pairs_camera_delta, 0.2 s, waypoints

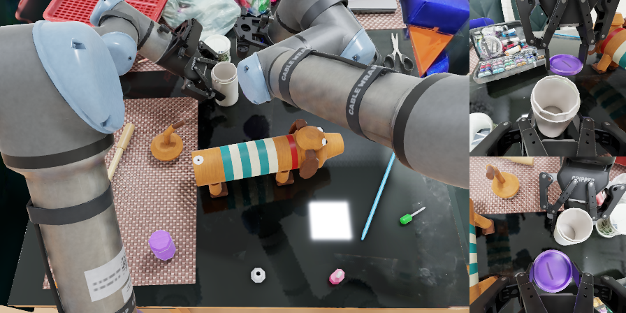R 48 -152 962, -28 45 85, 1 -88 48, 66. L -26 -166 1016, 77 42 48, -18 87 -46, 64. Camera 854, -2 -48 -88

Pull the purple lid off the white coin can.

R: position x=+13 y=+37 z=+56 rotation rx=+0.1 ry=-0.6 rz=+0.1 grip=-41 | L: position x=+0 y=+0 z=+0 rotation rx=-0.1 ry=+0.0 rz=-0.1 grip=+14
